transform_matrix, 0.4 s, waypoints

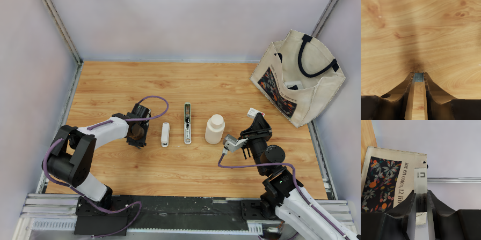R 269 -245 235, 97 22 -1, 1 0 100, 15. L 254 198 23, 30 -4 -95, -16 -99 -1, 11. Camera -174 10 970, 50 2 -86, 2 -100 -1
right matrix: -0.224 0.006 0.975 0.269 0.975 -0.002 0.224 -0.245 0.004 1.000 -0.005 0.235; gripper: 0.015
left matrix: 0.940 -0.159 0.302 0.254 -0.154 -0.987 -0.041 0.198 0.304 -0.008 -0.953 0.023; gripper: 0.011

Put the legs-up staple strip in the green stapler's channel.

right matrix: -0.224 0.008 0.975 0.269 0.975 -0.002 0.224 -0.245 0.004 1.000 -0.007 0.235; gripper: 0.012
left matrix: 0.941 -0.108 0.322 0.215 -0.104 -0.994 -0.031 0.128 0.323 -0.004 -0.946 0.060; gripper: 0.010
